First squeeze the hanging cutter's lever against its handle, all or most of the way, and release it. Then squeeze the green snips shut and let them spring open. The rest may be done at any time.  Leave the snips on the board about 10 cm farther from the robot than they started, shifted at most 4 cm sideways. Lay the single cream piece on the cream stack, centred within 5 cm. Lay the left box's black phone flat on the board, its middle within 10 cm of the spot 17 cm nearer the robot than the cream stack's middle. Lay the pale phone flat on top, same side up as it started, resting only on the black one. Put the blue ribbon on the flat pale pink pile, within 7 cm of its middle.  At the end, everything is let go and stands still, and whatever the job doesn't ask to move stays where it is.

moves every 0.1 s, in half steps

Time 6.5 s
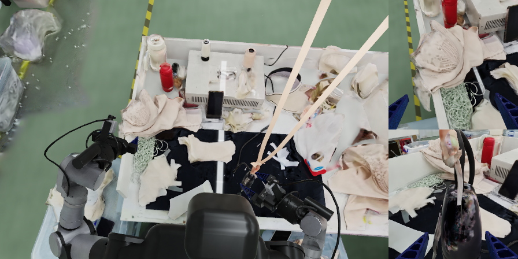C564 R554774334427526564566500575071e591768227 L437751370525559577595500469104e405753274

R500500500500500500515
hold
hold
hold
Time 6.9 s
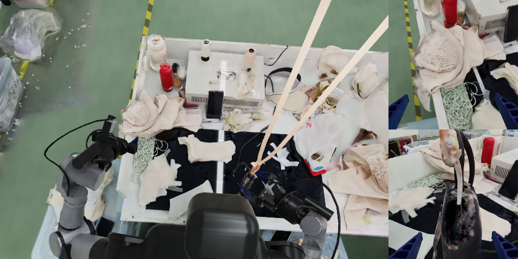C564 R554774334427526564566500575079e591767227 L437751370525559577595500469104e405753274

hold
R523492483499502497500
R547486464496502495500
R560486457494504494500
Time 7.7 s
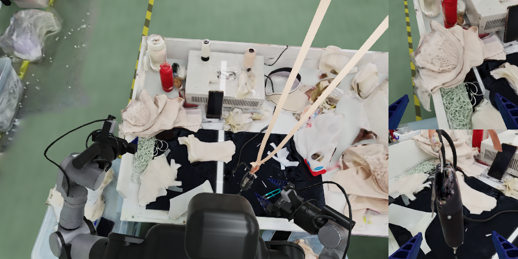C564 R570770324435538565571502570079e599759220 L437751370525559577595500469104e405753274

R545500488481514485500e527480496
R547506494472518485500e543476510
R544502499473518483500
R540504501472518485500
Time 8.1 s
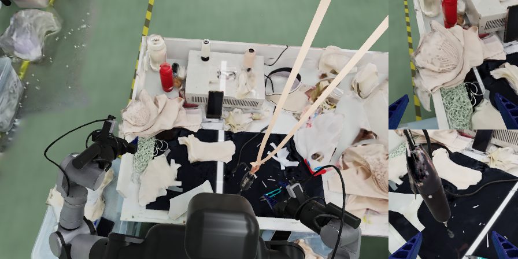C564 R579772323448557563580508559079e607754221 L437751370525559577595500469104e405753274

R536508506472520489500
R535510508472522489500
R527512505473524492500
R523512508473524495500
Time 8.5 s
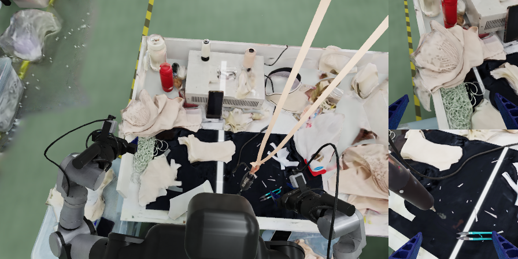C564 R586774324463573558590514541079e618747228 L437751370525559577595500469104e405753274

R519514508475524496500
R519516508475526496500
R515518506476528498496
R514518508478530499500
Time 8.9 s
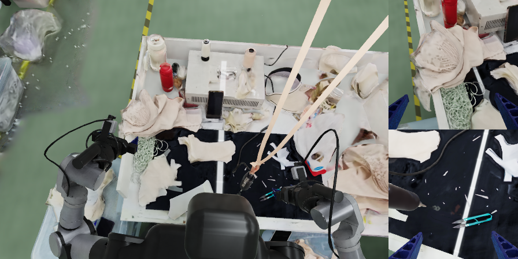C564 R590777326475583550597518518077e625741238 L437751370525559577595500469104e405753274

R511520506479530497494
R508522507479530497500
R506522506479532500495
R506522506481532501500e518466542
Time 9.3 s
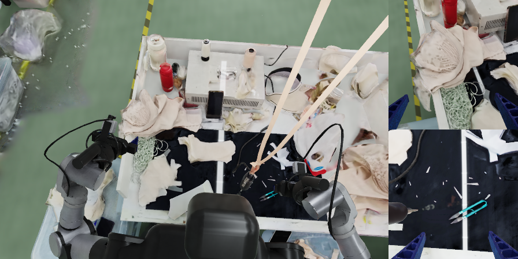C564 R592781327487590541598518492071e628737248 L437751370525559577595500469104e405753274

R504524505481532501494e517462539
R503526504481534501500
R501526503483534502494
R501526503486534501500
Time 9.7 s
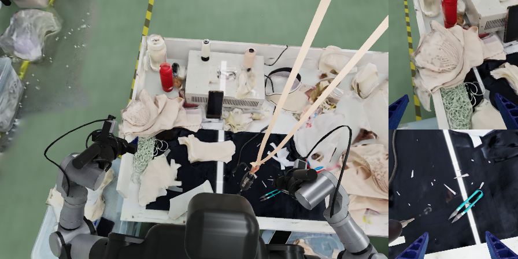C564 R593786327495595532592517465064e630733256 L437751370525559577595500469104e405753274

R501528503486534501495e505480537
R496530503485534503500e505476537
R499530502483534502495
R497532501485534503500
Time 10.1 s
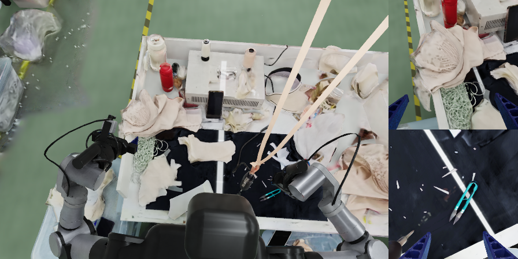C564 R592792328500598522579513440059e630731264 L437751370525559577595500469104e405753274

R496532503486536504494
R495532502486536504495e495494529
R495534502486536504494e497488530
R497534501486534501500
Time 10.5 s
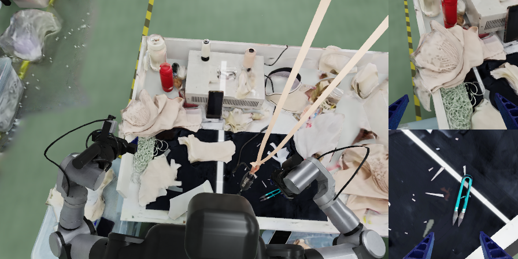C564 R591798328502599512560508420052e628733269 L437751370525559577595500469104e405753274

R493538501485534503493
R492540502486536504495
R497526501492522502500e500492513
R498522499495510502500e504482509
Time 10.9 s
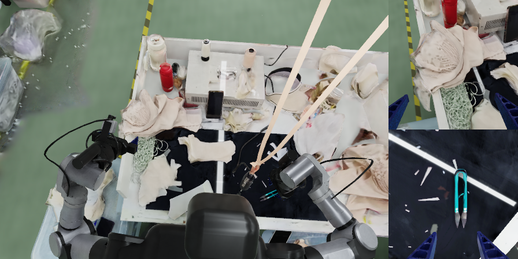C564 R590805328501600504543503410046e626735273 L437751370525559577595500469104e405753274

R502524501496510500500
R496526498497510501500
R497520501497508501500
R498518499496506503500
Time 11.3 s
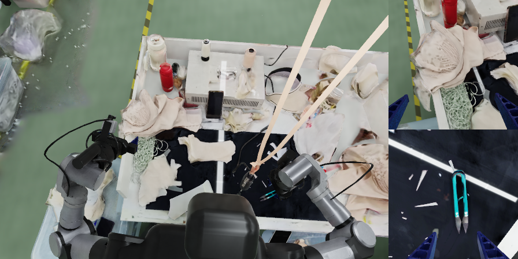C564 R590809329501600502538501407046e625736274 L437751370525559577595500469104e405753274

R498516499497506501500e502494505
R498516499497506501500e502490505
R501514498497506501500
R500514500497506501500
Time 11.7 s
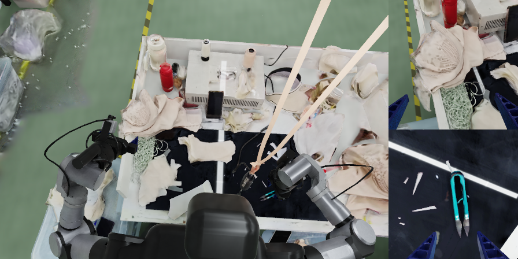C564 R589811329500600500534500406046e625735275 L437751370525559577595500469104e405753274

R498510499
R500504500
hold
hold
R501506498500496500500
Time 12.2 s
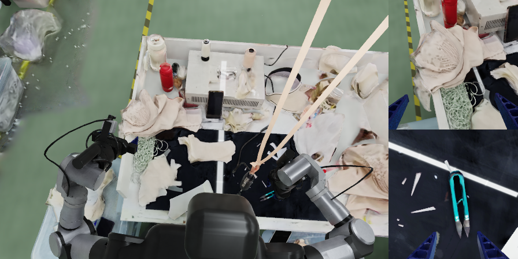C564 R589812329500600500533500406046e625736275 L437751370525559577595500469104e405753274

R502512496500492500500
R503514495500490500500
R504514493500490500500
R504516493500490500500
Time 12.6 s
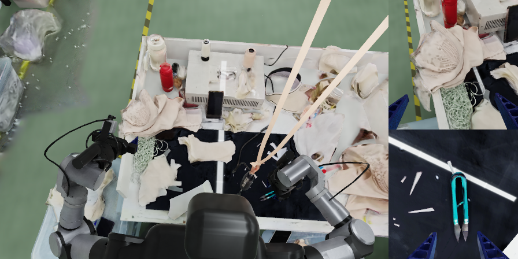C564 R590814328500600500540501409046e625736275 L437751370525559577595500469104e405753274

R504516493498492499500
R504514493498494499500
R502514496500494500500
R502514496500494500500
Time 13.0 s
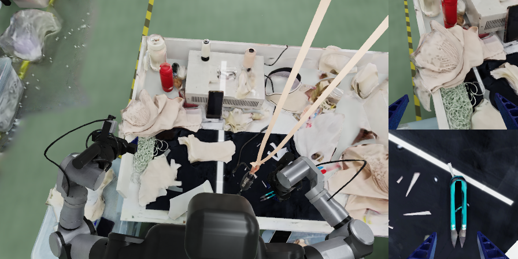C564 R590817328500600500545500411046e625736274 L437751370525559577595500469104e405753274

R501516494
R500516496
R501516498
R501516498
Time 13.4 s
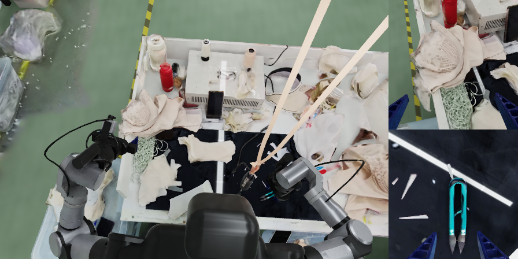C564 R590819328500600500546500411046e624738274 L437751370525559577595500469104e405753274

R499516497
R500512496
R500510496
R501512498
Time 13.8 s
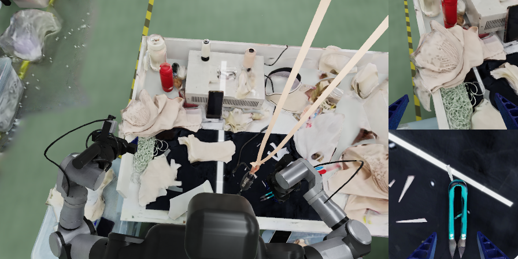C564 R590821328500600500546500411046e624738274 L437751370525559577595500469104e405753274

R499512497
R500512496
R500512496
R500512496
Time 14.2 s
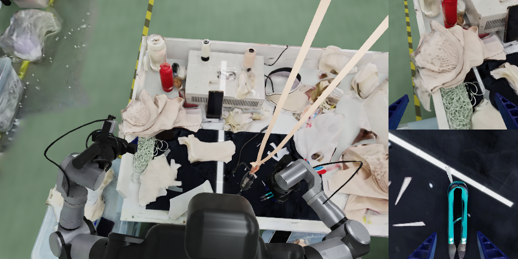C564 R590823328500600500546500411046e624739274 L437751370525559577595500469104e405753274

R499512497
R501512498
R501512498
R502510496
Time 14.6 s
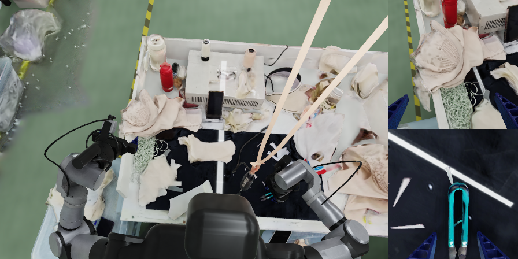C564 R590824328500600500546500411046e623740274 L437751370525559577595500469104e405753274

R500500500
hold
R500500500
hold
R499498497
hold
R500498500500500500460
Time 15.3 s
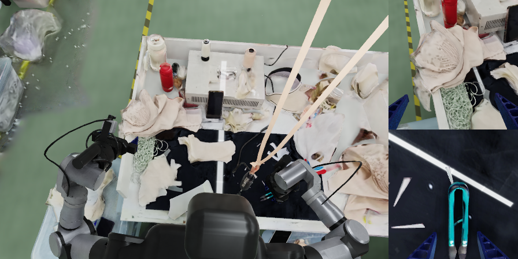C564 R590824328500600500546500411039e623740274 L437751370525559577595500469104e405753274

R500500500500500500460
R500500500500500500468
R500500500500500500487
R500500500500500500488
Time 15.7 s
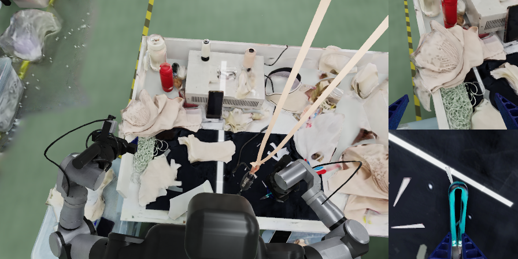C564 R590824328500600500546500411012e623739274 L437751370525559577595500469104e405753274

R500500500500500500488
R500500500500500500488
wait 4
R500476504
R501452510
R502462542
R503484565
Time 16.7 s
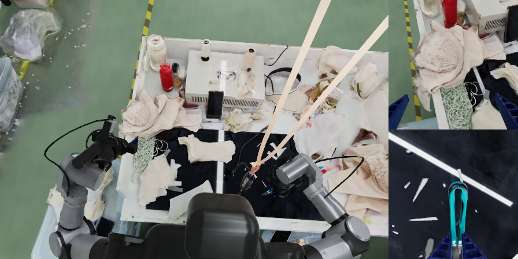C564 R591817333500600500546500411012e623738278 L437751370525559577595500469104e405753274

R502496551
R504500550
R505502562
R504498555
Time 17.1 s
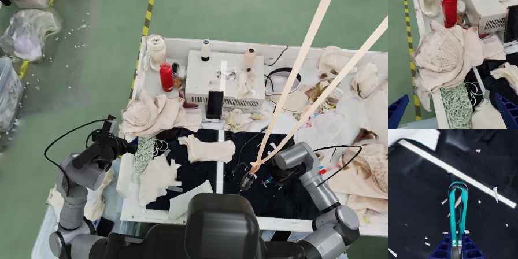C564 R591817344500600500546500411012e617739287 L437751370525559577595500469104e405753274

R505504549
R505512553
R502524538
R502534513
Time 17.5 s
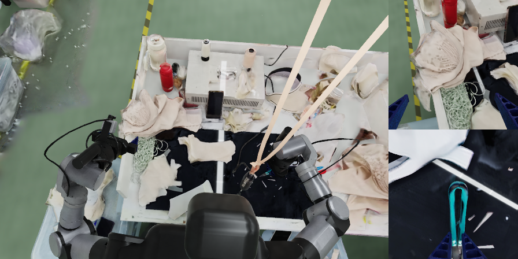C564 R591820353500600500546500411012e611739293 L437751370525559577595500469104e405753274

R503530499
R502518496
R501508498500500500530
R501504498500500500530
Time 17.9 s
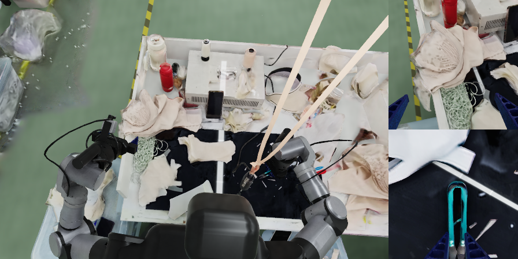C564 R592823353500600500546500411027e610741294 L437751370525559577595500469104e405753274

R501504498500500500523
R501504498500500500505
hold
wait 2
R501460498
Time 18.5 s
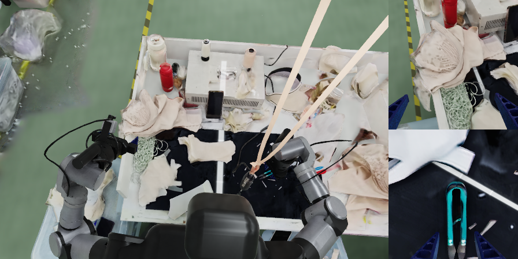C564 R592822352500600500546500411041e611740293 L437751370525559577595500469104e405753274

R501420498
R500438509
R496478507
hold
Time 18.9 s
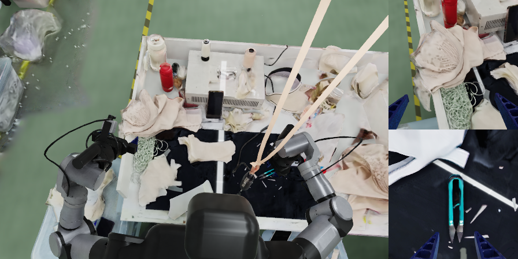C564 R592814353500600500546500411041e613737293 L437751370525559577595500469104e404752274

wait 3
L516496475496512500500
L532492449490522501500
L528490449492522502500
L531490451489520503495e468460492
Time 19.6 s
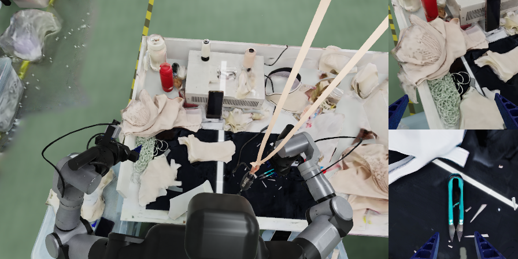C564 R592813352500600500546500411041e613737293 L443750361535564569590497456103e402749274

L539492446485520506495e462444495
L539494449486520508500
L546502452486518508492
L553504456485518510492e475438521
